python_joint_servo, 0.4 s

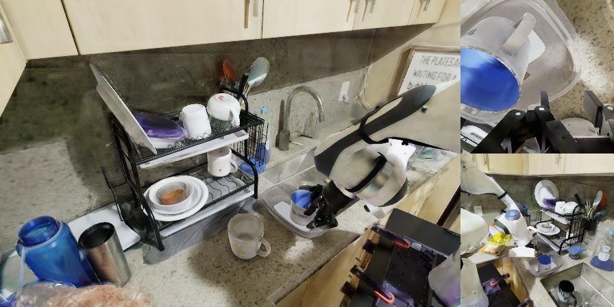R joints -67 -31 96 -163 118 155 -117, 372 60 248, 40 11 -91, -58 80 -16, 43. Camera 219 598 791, 56 -65 -52, -76 -65 -1
arm.servo_j([-1.162, -0.545, 1.668, -2.839, 2.057, 2.710, -2.042])
arm.gripper.move(0.043)

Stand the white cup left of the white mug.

arm.servo_j([-1.157, -0.425, 1.455, -2.795, 1.278, 2.570, -1.450])
